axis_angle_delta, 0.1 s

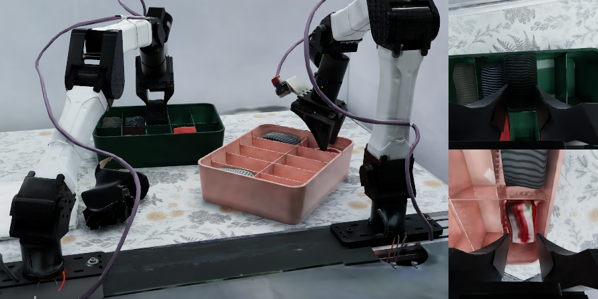R 283 -297 81, 19 16 -97, 71 -70 2, 43. L 570 47 117, 69 -10 -72, -14 -99 1, 39. Camera -862 207 539, 91 -21 -36, -23 -97 0

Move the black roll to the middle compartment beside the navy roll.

right position: 0.0 0.2 -2.0; rotation: 0.09 1.00 -0.01 2.4; gripper: 4.3
left position: 0.1 0.1 -3.3; rotation: 0.43 0.90 0.00 3.4; gripper: 3.8
